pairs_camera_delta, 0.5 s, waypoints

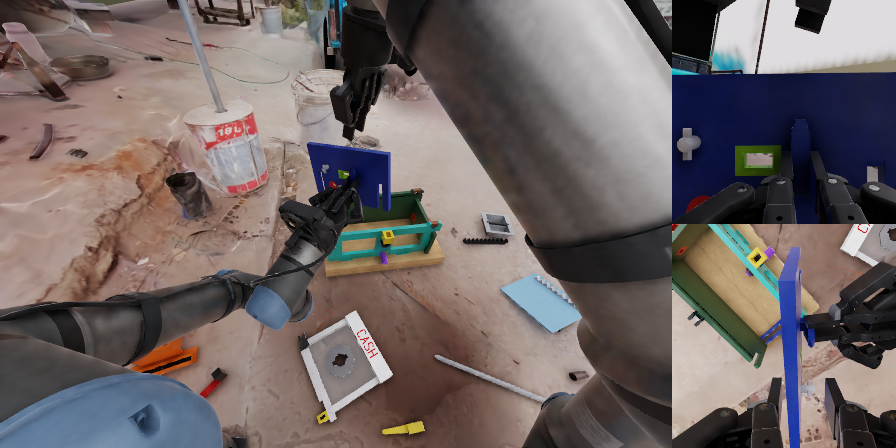R 34 -179 439, -8 58 81, -57 64 -51, 31. L 36 -89 514, 50 -78 38, 82 28 -50, 13. Camera 750, -3 -66 -75

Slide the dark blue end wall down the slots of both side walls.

R: position x=+0 y=+0 z=+0 rotation rx=+0.1 ry=-0.1 rz=+0.2 grip=+1 | L: position x=+6 y=+3 z=-14 rotation rx=+5.0 ry=+0.3 rz=+0.9 grip=-13
